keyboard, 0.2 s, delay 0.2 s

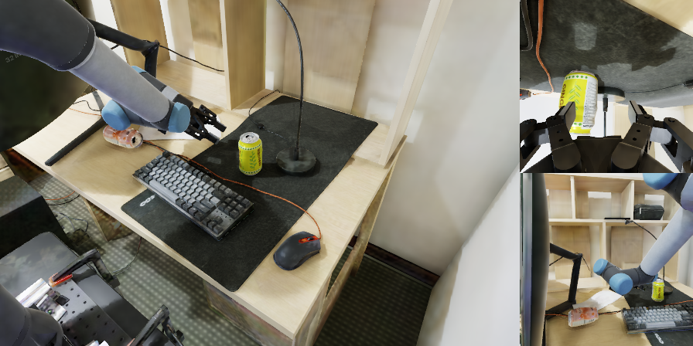R -126 525 794, 83 53 -19, 19 5 98, 62. Camera 615, 0 65 76, 100 0 0

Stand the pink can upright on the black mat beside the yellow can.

> a8 r13 w1 i2 j5 z23
